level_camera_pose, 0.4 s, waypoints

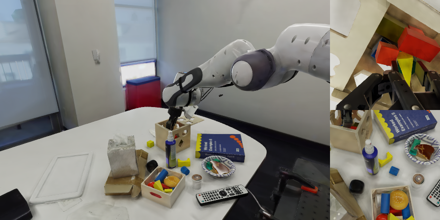R 14 513 1007, -22 96 15, -39 6 -92, 33. Camera 610, -1 36 93, 100 3 0
R504628502478596515461506408033

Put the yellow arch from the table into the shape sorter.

R507608495480597514464506407033
